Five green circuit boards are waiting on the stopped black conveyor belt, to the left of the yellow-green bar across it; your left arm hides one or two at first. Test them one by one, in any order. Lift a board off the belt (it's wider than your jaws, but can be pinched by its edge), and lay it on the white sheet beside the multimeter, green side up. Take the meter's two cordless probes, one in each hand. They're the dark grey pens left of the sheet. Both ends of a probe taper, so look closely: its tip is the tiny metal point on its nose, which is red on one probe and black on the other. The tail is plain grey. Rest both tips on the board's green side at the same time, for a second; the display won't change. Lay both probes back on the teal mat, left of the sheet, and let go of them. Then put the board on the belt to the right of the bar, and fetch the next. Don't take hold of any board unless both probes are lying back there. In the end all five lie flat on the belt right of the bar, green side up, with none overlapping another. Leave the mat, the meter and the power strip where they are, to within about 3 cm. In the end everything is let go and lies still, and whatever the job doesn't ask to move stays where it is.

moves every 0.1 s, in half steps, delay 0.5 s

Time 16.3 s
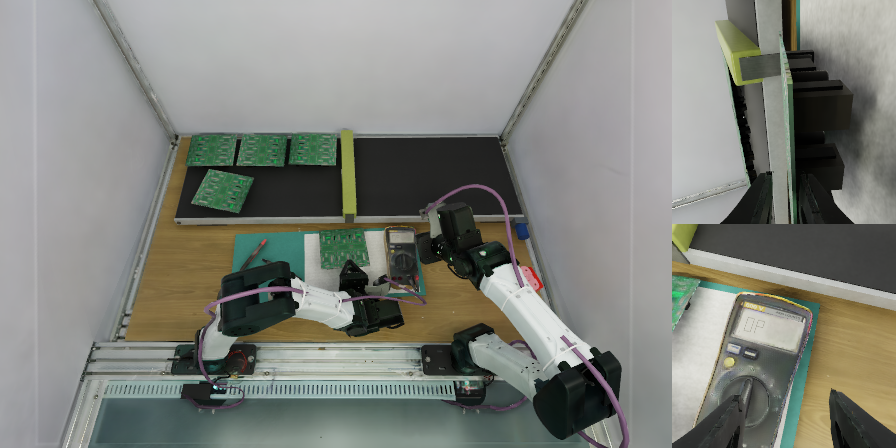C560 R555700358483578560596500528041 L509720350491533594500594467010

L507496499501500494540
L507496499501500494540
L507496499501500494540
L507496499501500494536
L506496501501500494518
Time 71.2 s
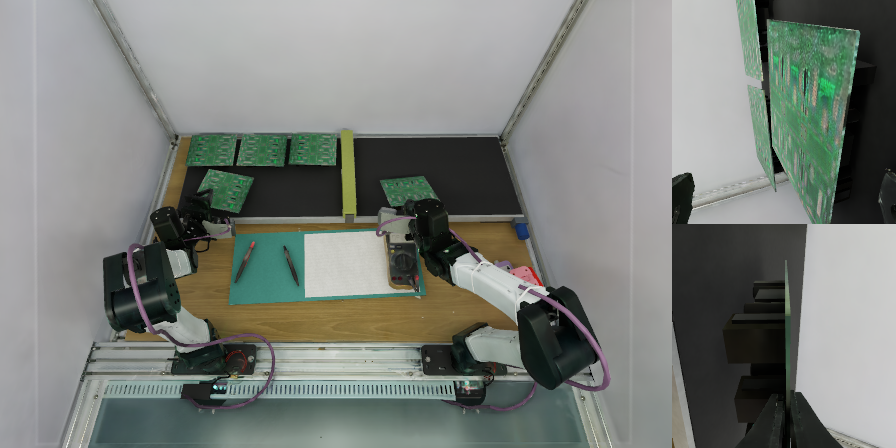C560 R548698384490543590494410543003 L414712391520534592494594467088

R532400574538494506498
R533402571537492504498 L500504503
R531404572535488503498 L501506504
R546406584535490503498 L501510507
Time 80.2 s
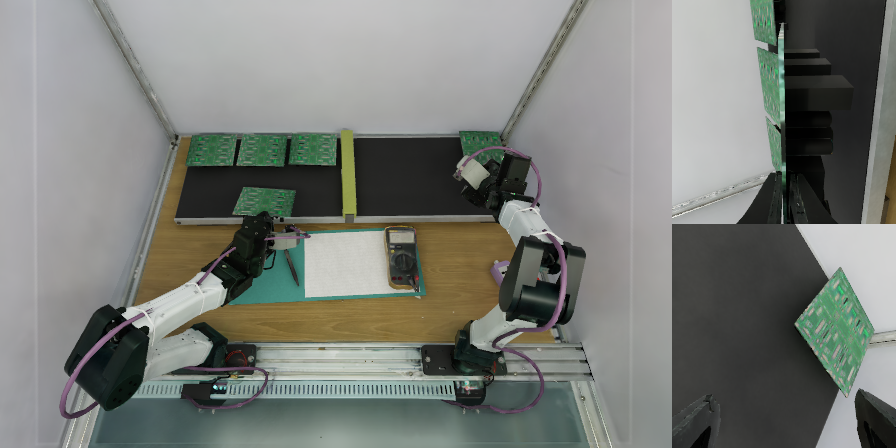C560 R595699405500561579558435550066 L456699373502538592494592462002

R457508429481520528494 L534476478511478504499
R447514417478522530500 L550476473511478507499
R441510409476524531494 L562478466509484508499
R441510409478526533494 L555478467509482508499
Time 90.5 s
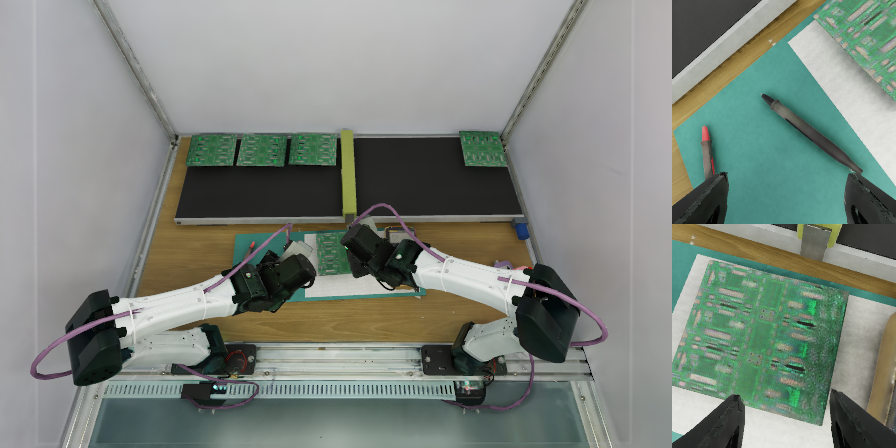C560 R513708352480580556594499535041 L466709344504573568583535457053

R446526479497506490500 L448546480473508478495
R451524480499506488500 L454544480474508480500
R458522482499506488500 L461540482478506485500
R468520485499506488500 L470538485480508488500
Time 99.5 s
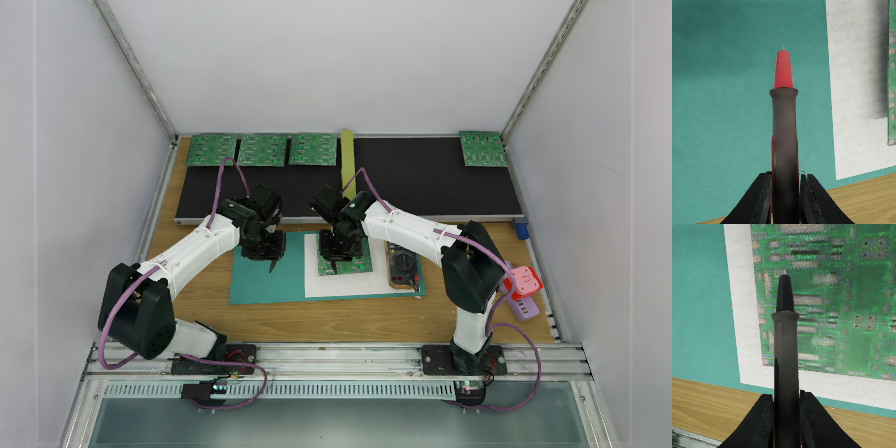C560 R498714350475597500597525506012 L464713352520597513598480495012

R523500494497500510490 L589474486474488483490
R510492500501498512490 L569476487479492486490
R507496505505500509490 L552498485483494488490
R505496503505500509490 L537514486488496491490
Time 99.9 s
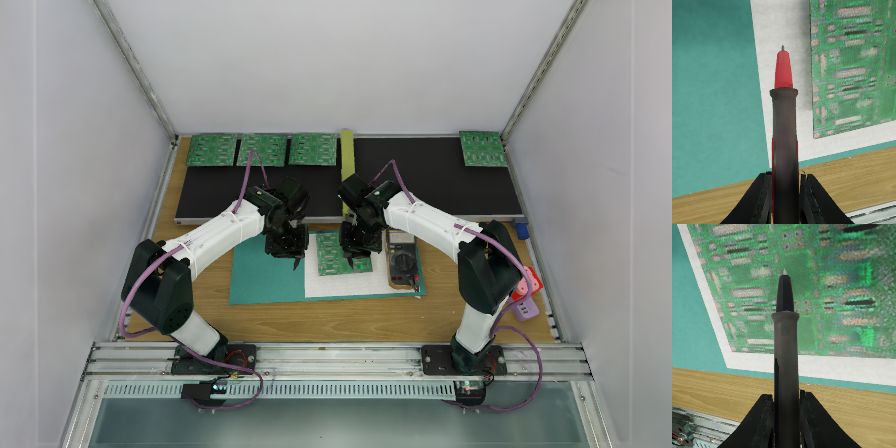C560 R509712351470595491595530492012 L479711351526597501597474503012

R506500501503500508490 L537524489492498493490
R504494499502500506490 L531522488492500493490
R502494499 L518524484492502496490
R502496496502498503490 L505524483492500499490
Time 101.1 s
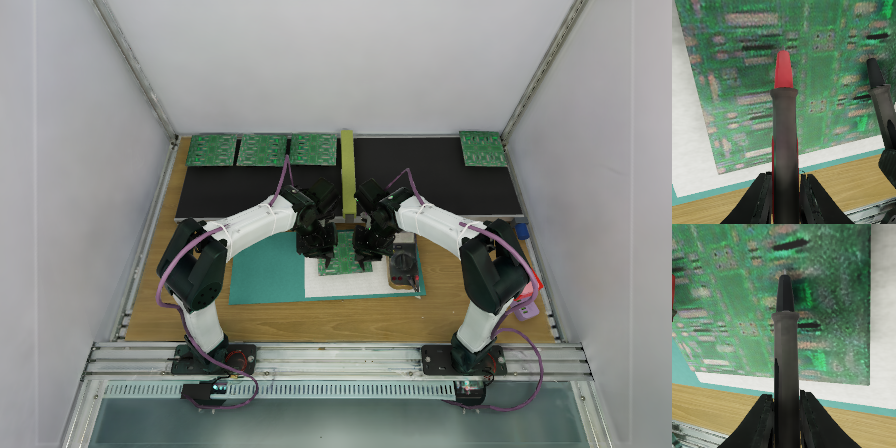C560 R515720352467594490594532490012 L496717354533594495594468511012

R508506484493500498490 L489506476490500503490
R508506484495500497490 L489506476490500503490
R506506482493500498490 L489506476490500503490
R506506482493500498490 L489506476490500503490
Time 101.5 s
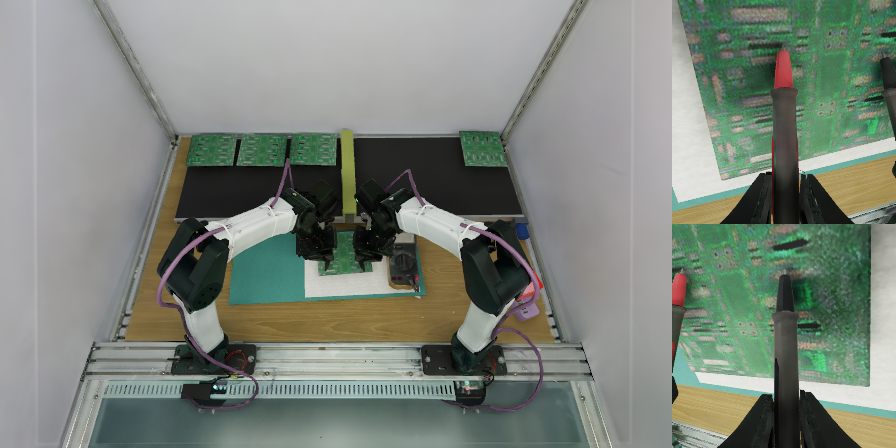C560 R515720352467594491594532490012 L496719353533594494594468511012

R508506484493500498490 L487504477490500503490
R506506485493500498490 L488504479490500503490
R506506485492500496490 L490504480491500502490
R506506485492500496490 L490504480491500502490
R506504485493500495490 L491504482491500502490
R506504488495500497490 L491502482490500503490
R506504488495500497490 L491502482490500503490
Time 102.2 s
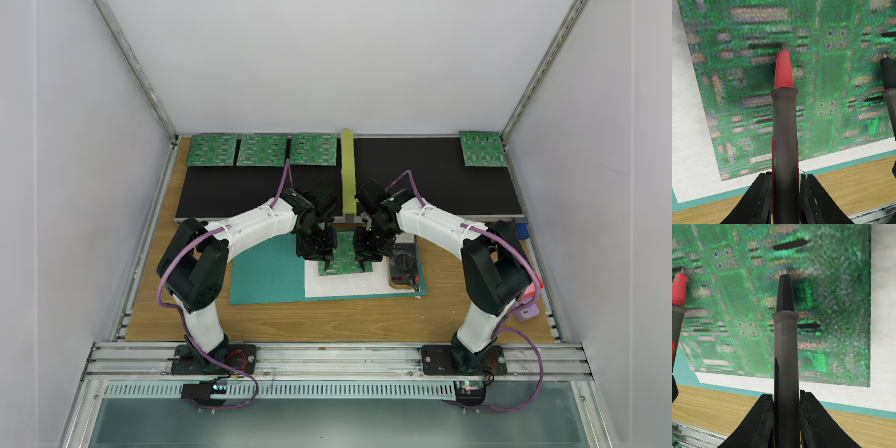C560 R515720352467594491594532490012 L496719353533594494594468511012

R506504488495500497490 L491502482490502503490
R504504489495500497490 L492502483491502505490
R504504489 L495502494
R505504491 L501502507
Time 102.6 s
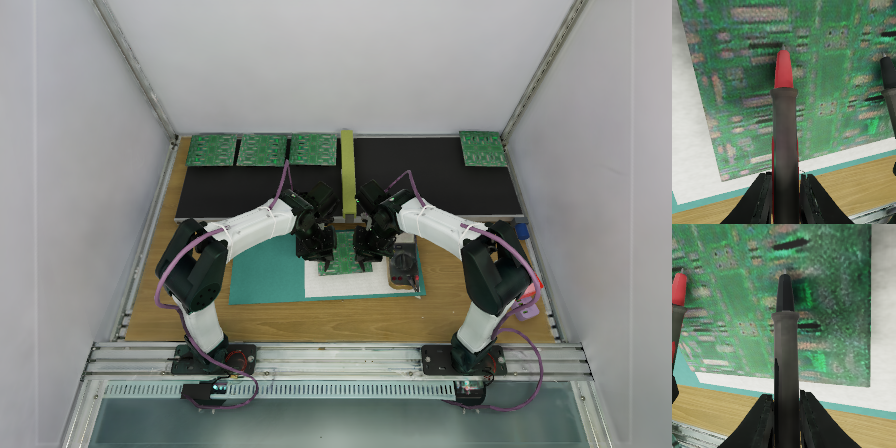C560 R515720352467594491594533490012 L496719353533594495594467511012

R507504492 L500502510
R507504492 L500500510
R507504492 L500502510
R505504491 L500500510
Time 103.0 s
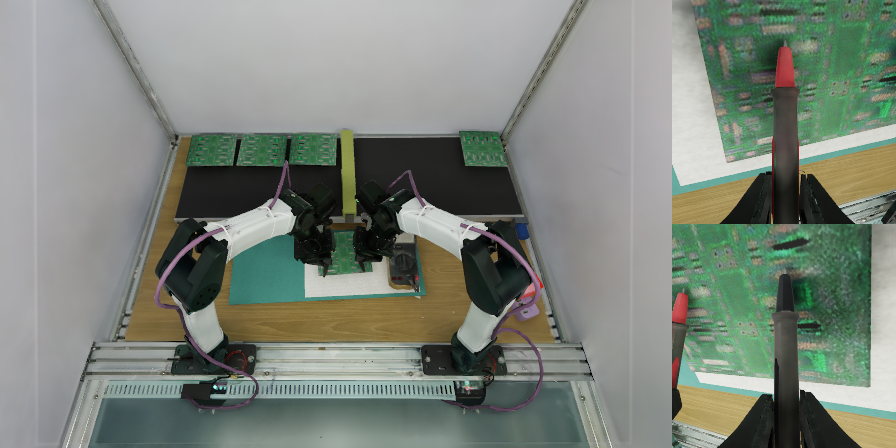C560 R515720352467594491594533490012 L494719349533594489594468513012

R505504491 L500500510
R507504492 L502500509
R507504492 L502500509
R505504493 L502500509
R505502493 L502500509
R505502493 L502500509
R505502493 L501500507
L501500507
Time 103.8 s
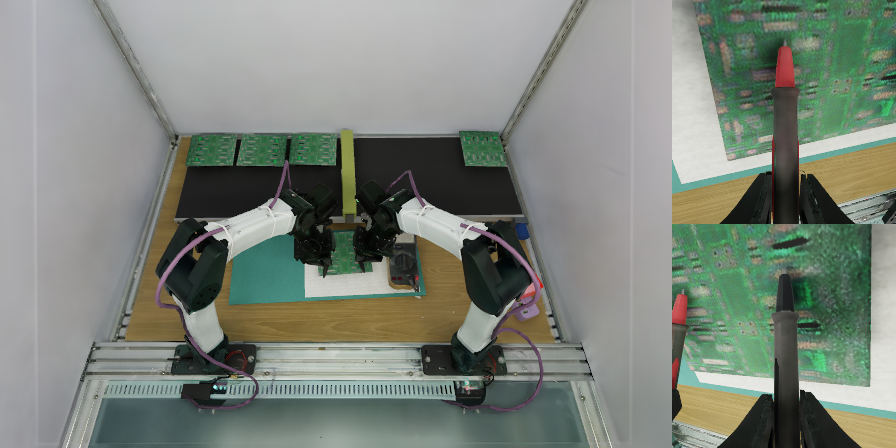C560 R515720352467594491594533490012 L494719349533594488594469513012

R501500507 L501500507
R497498512506500501490 L502500506
R497498512507500502490 L502500506
R496498514507500502490 L501500507
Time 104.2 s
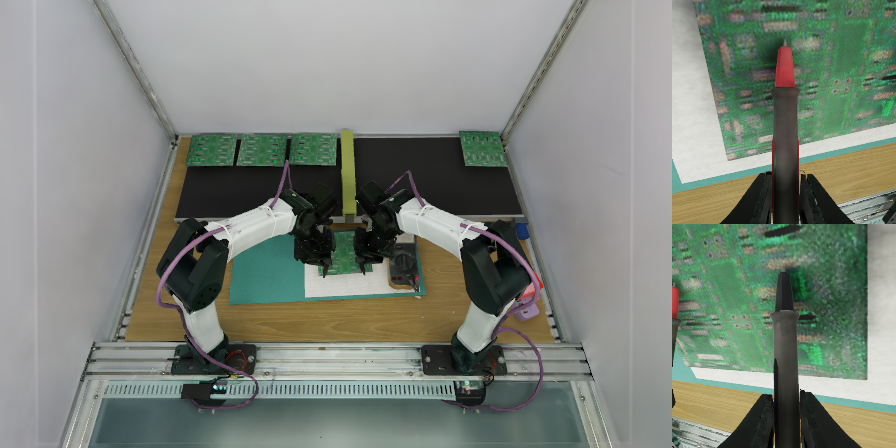C560 R516720350467594488594531489012 L494720349532594488594469512012

R494500512507500502490 L501500507
R494504512507500502490 L502500506
R496504511507500502490 L504500505
R496504511507500502490 L502500503
R497502512507500502490
R497502512506500501490
R497500512506500501490
R496500514507500502490
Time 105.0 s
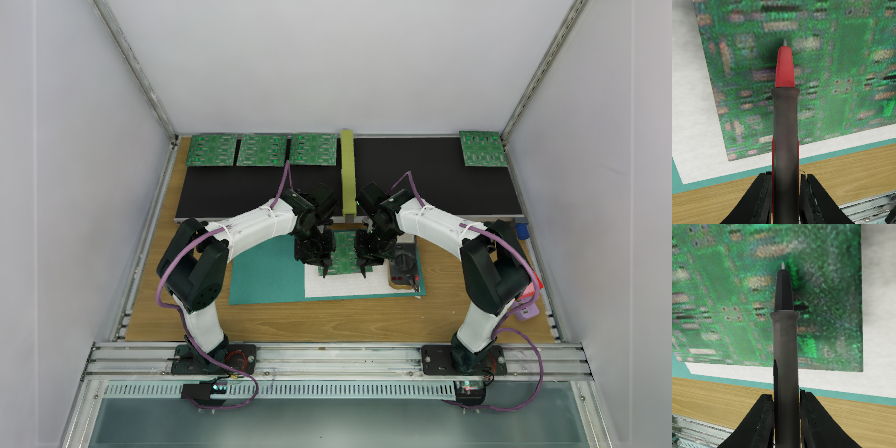C560 R516721349468594486594531488012 L494720349532594488595470512012

R497500512506500501490
R497500512506500501490
R496500511506500501490
R496500511506500501490
R496500511506500501490
R496500511
R497500510
R497500510
R497500510
R496500508
R496500508
R496500508
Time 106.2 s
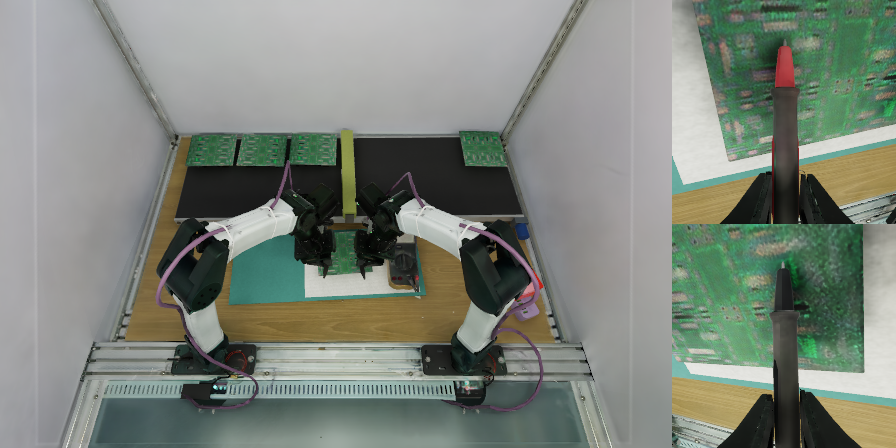C560 R516721349468594486594531488012 L494720349531594489595470512012

R496500508
R496500508
R496500508
R496500508
R496502508
R498506507
R496504508
R498504507
R498504507
R496504508
R498504507
R498504507
R498504507
R498504507
R498504507
R498504507
R498504507
R498504507
R496504508
R498504507
R496504508
R496504508
R496504508
R496504508
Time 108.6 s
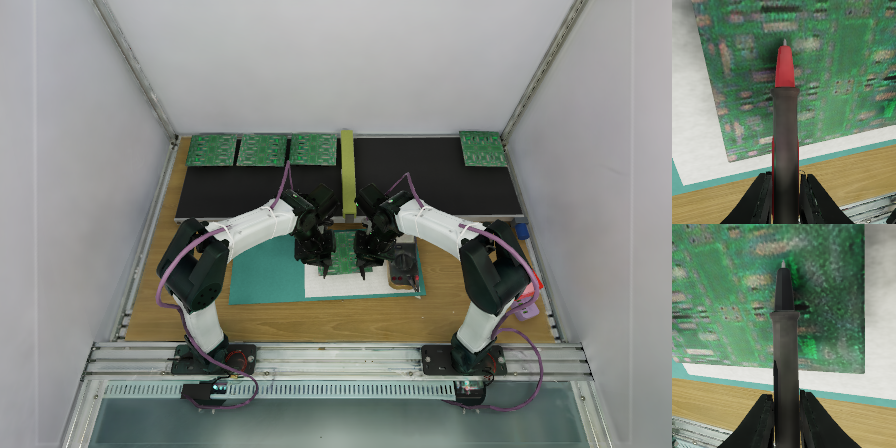C560 R516721349468594486595530489012 L494720349531594489595470511012

R496504508
R496502508
R497502510
R499502508
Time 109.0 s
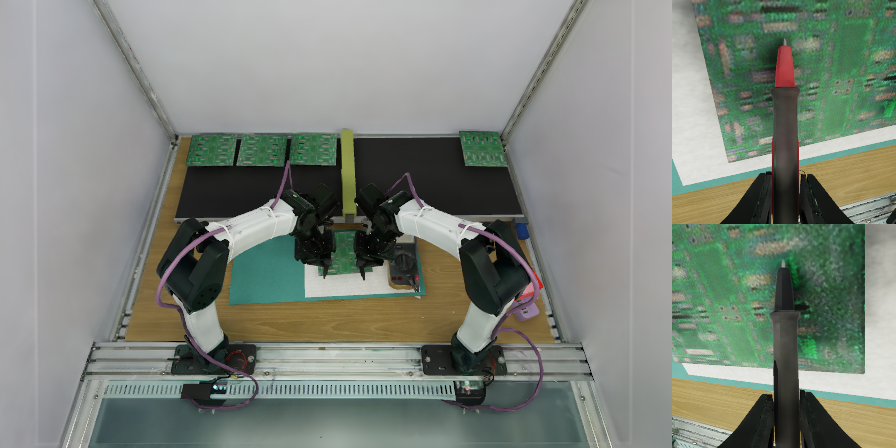C560 R516721349469594486595530489012 L494720349531594489595470511012

R497502510 L497498492
R496502508 L495498491
R497502510 L495498491
R499502508 L486484486494500505490
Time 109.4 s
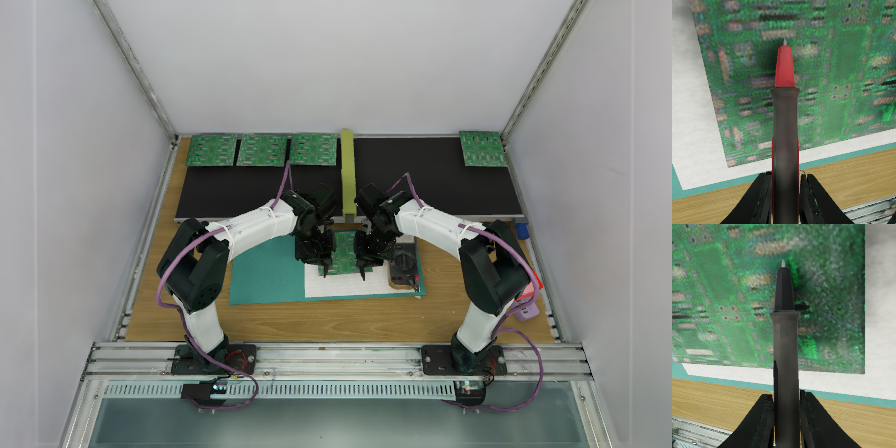C560 R516721349469594486595530489012 L495720350532594491595469511012

R497502510 L477472480492500509490
R497502510 L470454488497500510490
R497502510 L463436496503502510490
R503490500502500499490 L456434522524506504490
R508476491498500494490 L451436544542510498490
R503456500504500492490 L439450548550514499490
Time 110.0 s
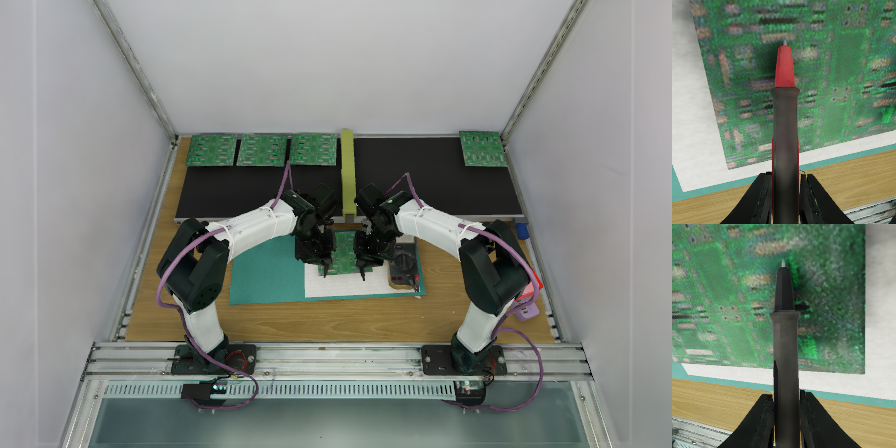C560 R516722349469594486595530489012 L494720350531595490595470511012

R497436510511502491490 L428472541548516503490
R467434526522500496490 L424490537545518508490
R428434538533498507490 L427494537545518508490
R414442537534494511490 L442490536542516508490
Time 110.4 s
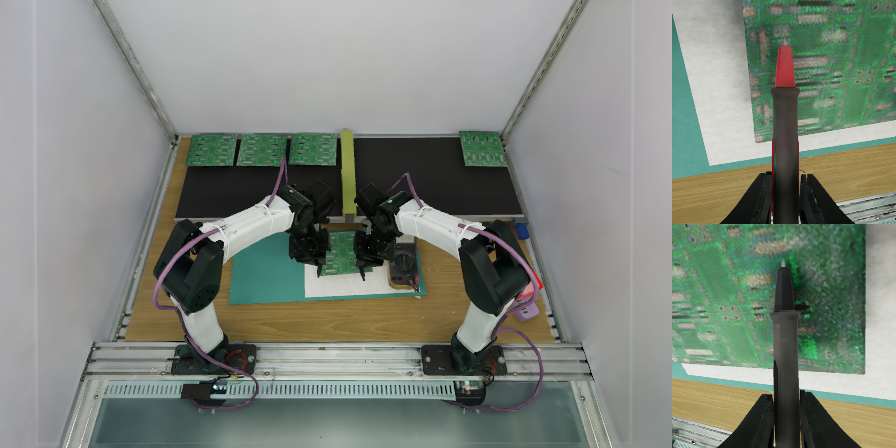C560 R516722349469594486595530489012 L489716349526596490596475511012

R409452533535492513490 L437486537545518508490
R406454536537494512490 L430484537547520509490
R416452533534494514490 L438486534542516508490
R404448530535492513490 L432484533543518509490
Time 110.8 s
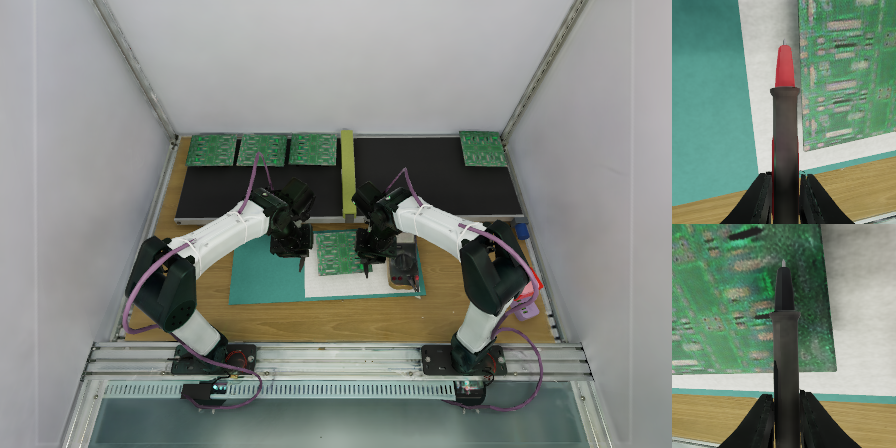C560 R518719351479597492597520490012 L478713353525597506597475502012

R400448528540492512490 L432484536545520508490
R410448528534494514490 L442488530539518508490
R399450523537490512490 L442484533543518507490
R393448526540488509490 L447478539547522504490
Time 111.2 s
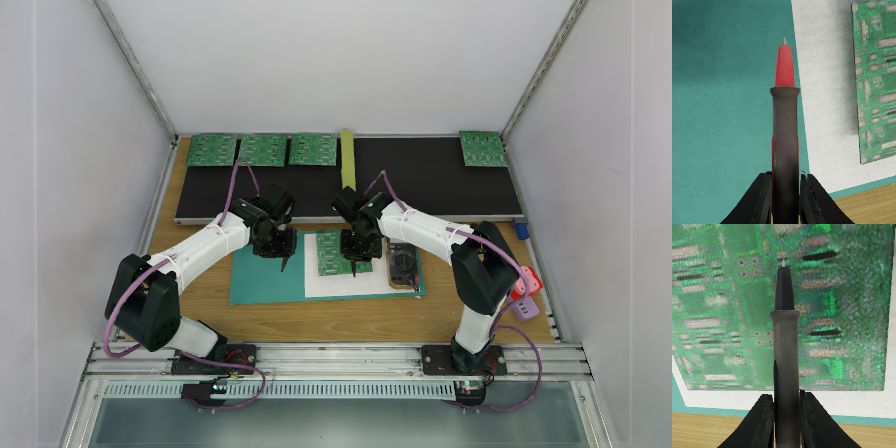C560 R510720353484599504599517498012 L467714355521596519598480494012

R377446528547486509490 L436484545553522506490
R368446523549482507490 L430482553557520508490
R392444518541486511490 L457480549551520506490
R395444524538488513490 L472496545543520507490
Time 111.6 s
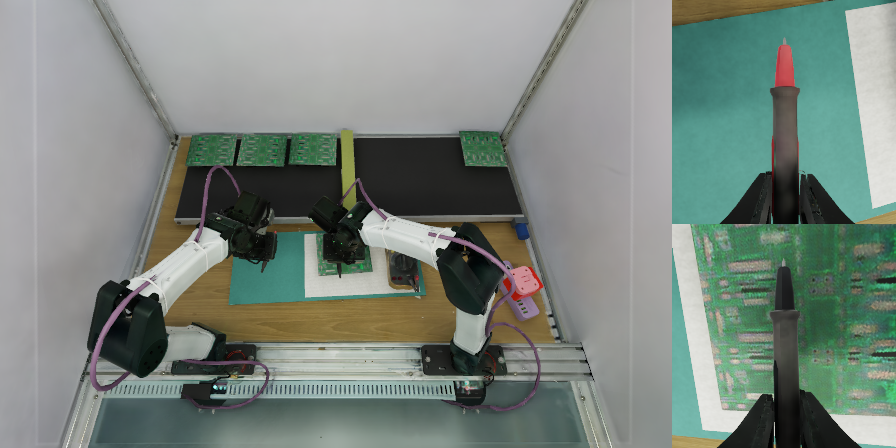C560 R500720353487598517599512506012 L455715356519593531598485487012

R396446526538490516490 L478510540538516506490
R390448525536488517490 L478520533532514505490
R400472515531486517490 L483524524525510503490
R413484502525486516490 L492516522522510503490
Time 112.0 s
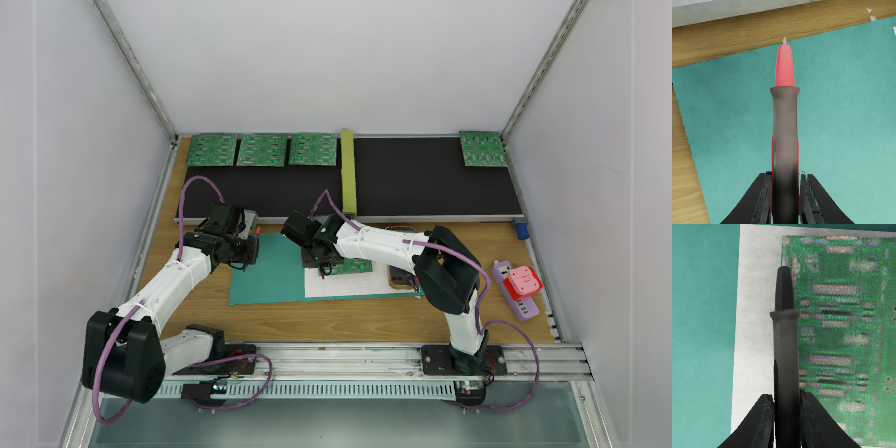C560 R487722354491594534599504516012 L443717359516588546598492481012

R426490502520486515490 L498516517517508502490
R435486505518488516490 L501512514514506502490
R445482505512490516490 L501506512510506500490
R456480502510492515490 L503500510508504501490
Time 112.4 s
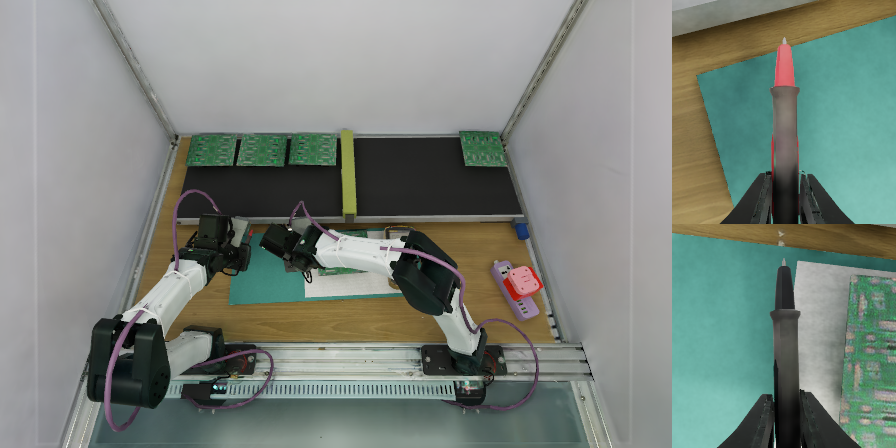C560 R477723357492588547598498520012 L437723359515584552597498477012

R463482498506492513490 L503496510507504499490
R468486495503492510490 L503496508506504501490
R469488493502492509490 L504498505504504499490
R471488492502490509490 L505500503
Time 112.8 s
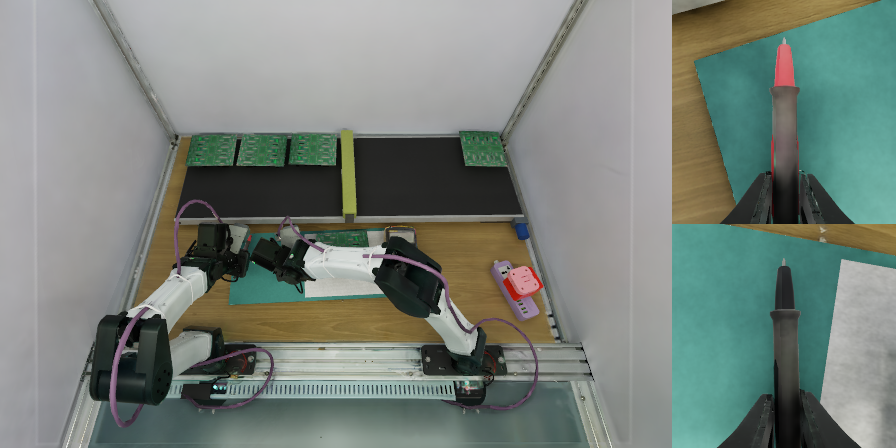C560 R471729356491584553597495524012 L435728358514583553597500475012

R471482492501492512490 L504500505
R475476494499492511490 L504498505504504499490
R479474493497494510490 L505494509506504501490
R479474493496492508490 L505494509506504501490
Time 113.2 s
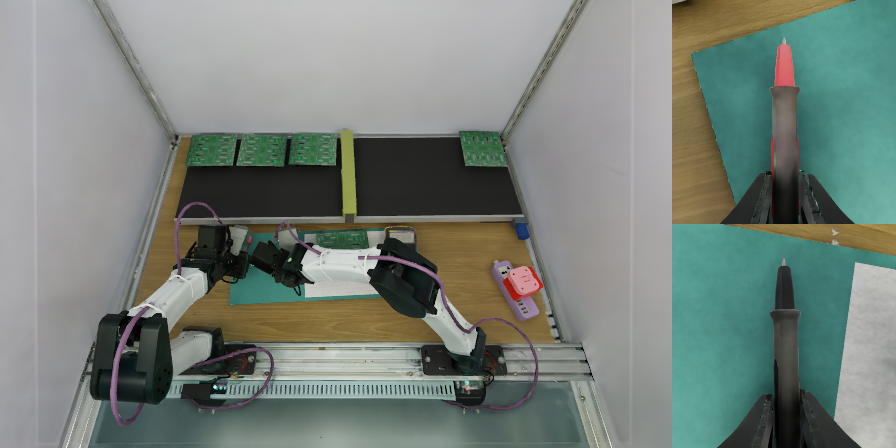C560 R470731356490583555597495524012 L435729358514584553597500475012

R479474493497492510490 L505494509506504501490
R479474493497492510490 L505492509507504499490
R479474493497494510490 L505492509507504499490
R479474493497494510490 L503494510506504498490
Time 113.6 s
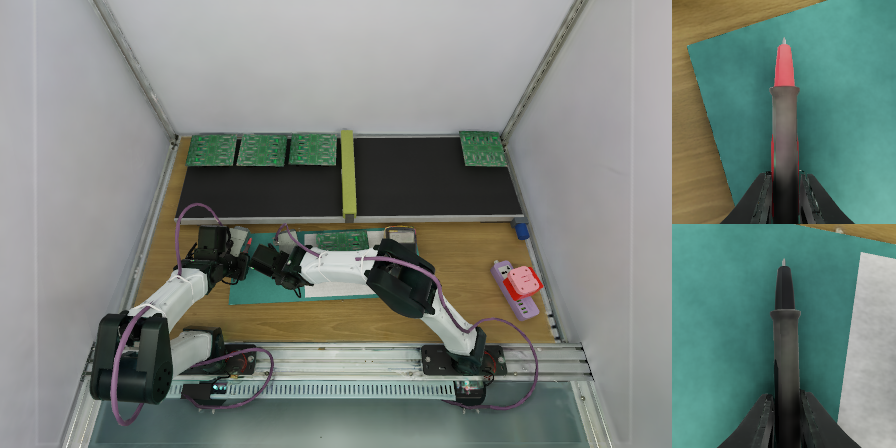C560 R470733356491583555597494525012 L435730357514584552597500475012

R479474493497494510490 L505494509
R479474493497494510490 L502494506
R479474493496494508490 L502498503
R481476495497494510490 L500498500
R481476495497496510490
R485476497499498508490
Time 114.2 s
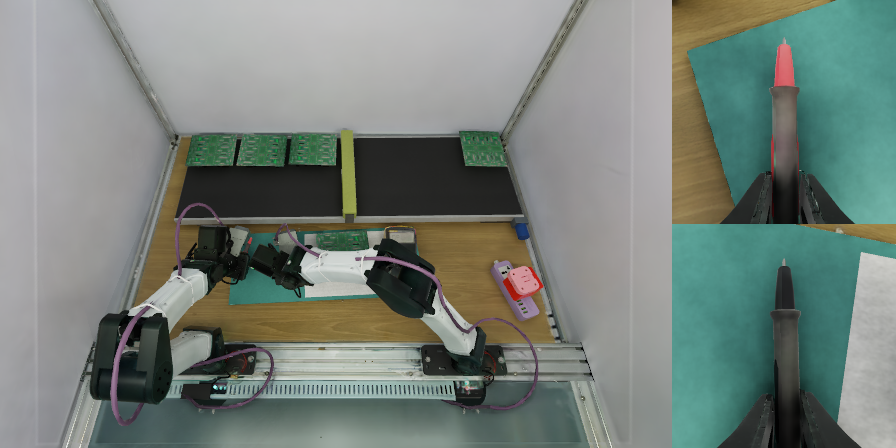C560 R470733356491583555597494525012 L435730357514583553596500474012

R487474500501500507490
R488476504502500506490
R492480506504502505490
R495488507
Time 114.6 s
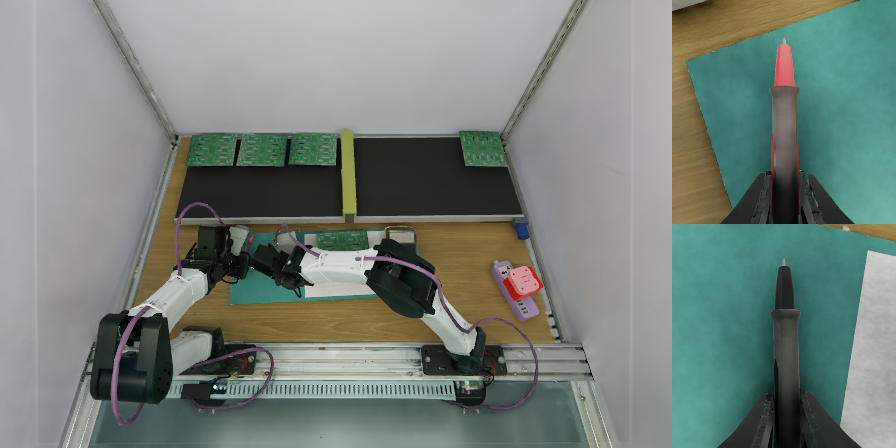C560 R470734355490584554596494527012 L436729358516583554596500472012

R501494504
R501498504
R502500503
R502498503
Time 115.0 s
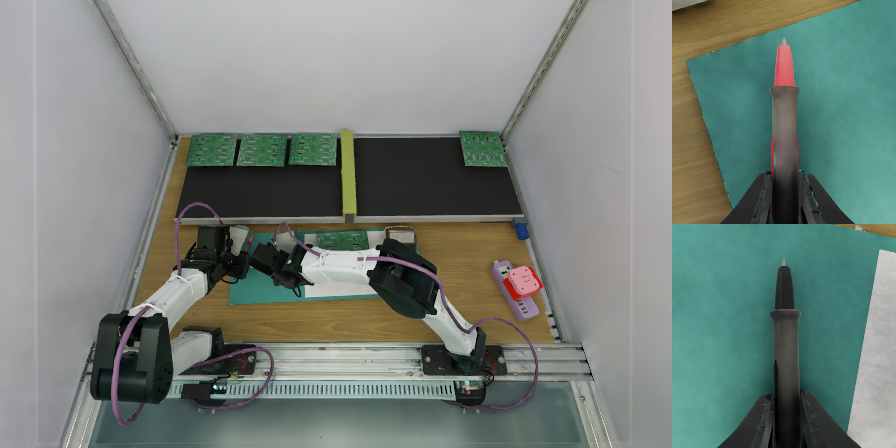C560 R468732355487584552596498528012 L436729358516583554596500473012

R502500503
R502500503
hold
hold
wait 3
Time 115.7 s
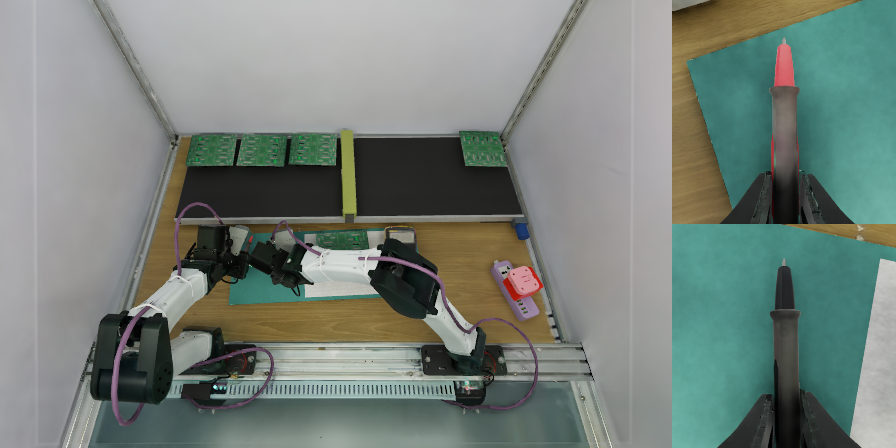C560 R467731355486584553596499528012 L436729358516582554596500473012

R500510500 L500510500
R502518499 L500518500498498501490
R502526499 L500526500
R502534499 L500528503
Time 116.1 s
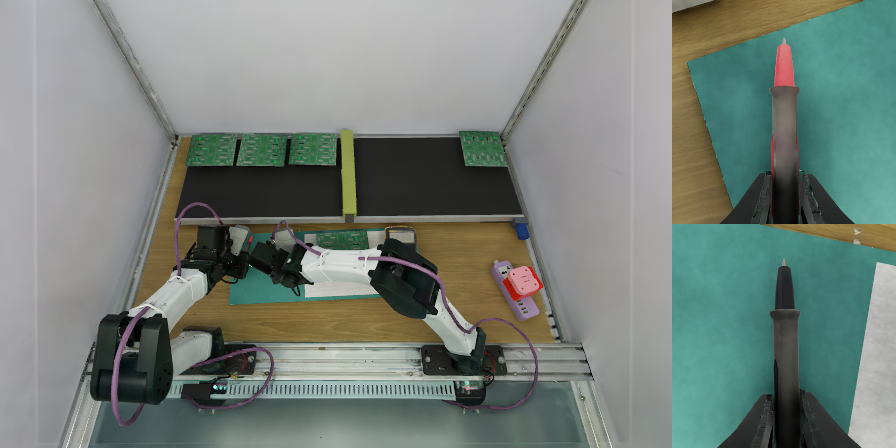C560 R467730355486583554596498528012 L436729358516582554596500473012

R502538499 L499522508
R506544498 L500514513506498501490
R509544495496500495526 L500506516507498502527
R512546496498500494526 L498502514507498502527
R515548493497500492523 L500502513506498501523
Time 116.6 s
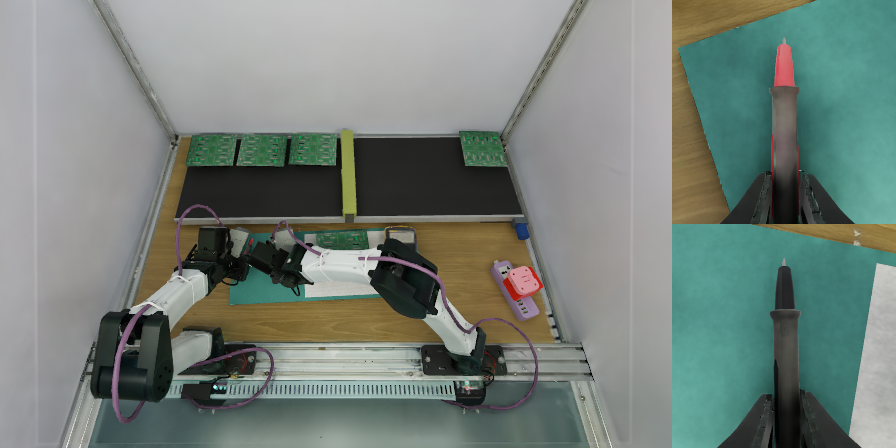C560 R467730355486583554596499528012 L436732357516584552596499473012

R515548493497500492500 L497502510
R517548492495500491500 L499504508
R519550492495500491500 L499504506
R518546494495500491500 L499504506
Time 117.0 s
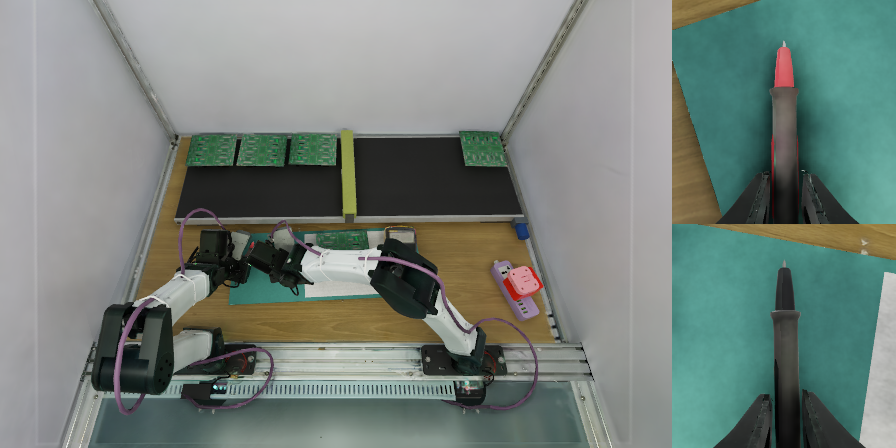C560 R466729356483582555596501528025 L436734357516584552596499473025

R525522490501496482500 L493494498499502508500
R528492491506490475500 L488488494497504515500
R535448490513484465506 L483464498497510525500
R542420492518476455506 L478440504500516533500
